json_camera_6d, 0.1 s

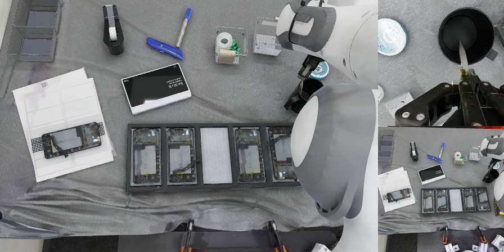R 321 -145 883, -1 38 93, -57 76 -32, 8. Camera 899, 7 -35 -93
{"arm": {"position": [0.321, -0.145, 0.883], "rotation": [0.820, 0.533, -0.208, -0.572, 0.757, -0.317], "gripper": 0.008}}

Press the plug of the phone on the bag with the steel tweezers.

{"arm": {"position": [0.335, -0.154, 0.835], "rotation": [0.819, 0.551, -0.158, -0.570, 0.755, -0.324], "gripper": 0.000}}
